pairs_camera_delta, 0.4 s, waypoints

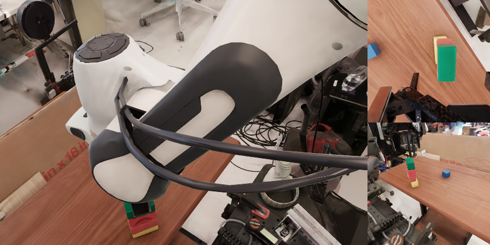R -95 139 666, 2 68 74, 31 69 -65, 83. Camera 741, 0 -68 -73

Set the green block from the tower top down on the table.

position x=+2 y=+32 z=+36 rotation rx=-0.2 ry=-1.3 rz=-0.4
